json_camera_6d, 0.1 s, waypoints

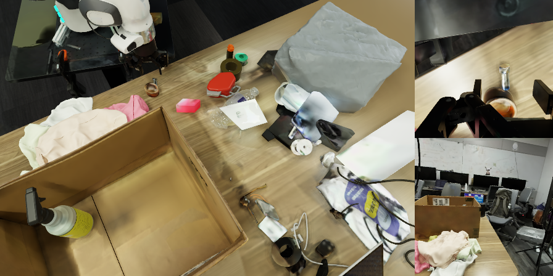R -200 -237 951, -1 44 90, 100 -3 2, 61. Camera 797, 0 -45 -89
{"arm": {"position": [-0.200, -0.237, 0.951], "rotation": [-0.038, -0.899, 0.437, 0.999, -0.032, 0.023], "gripper": 0.061}}

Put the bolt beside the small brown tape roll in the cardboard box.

{"arm": {"position": [-0.196, -0.235, 0.945], "rotation": [-0.040, -0.890, 0.453, 0.999, -0.034, 0.022], "gripper": 0.060}}
